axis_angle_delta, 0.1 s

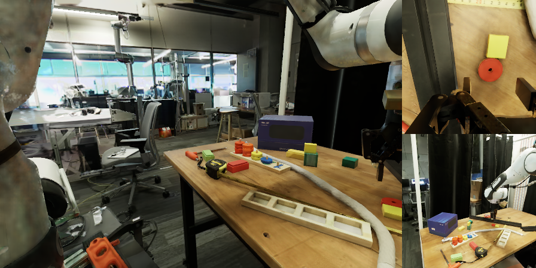R 593 -277 60, -1 -1 -100, -29 96 0, 56. Camera 63 -302 246, 62 75 -22, 76 -65 -3

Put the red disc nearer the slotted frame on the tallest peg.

position: 0.3 0.1 0.0; rotation: 0.53 -0.43 0.73 0.6; gripper: 5.6
